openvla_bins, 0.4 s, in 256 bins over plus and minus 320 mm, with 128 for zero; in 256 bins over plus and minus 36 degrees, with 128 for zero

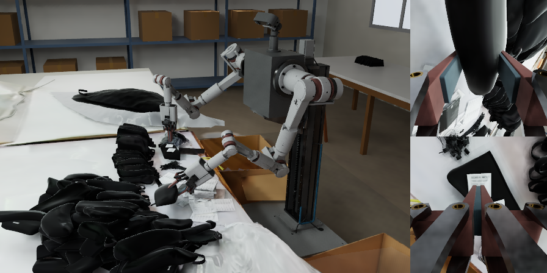R -185 11 2198, 3 91 40, -95 -10 28, 0. L -125 220 1685, -70 53 48, -67 -71 -20, 38. Camera 884, 0 -94 -34

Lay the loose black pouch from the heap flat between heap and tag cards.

128 128 128 128 128 128 0 127 127 133 133 124 126 83
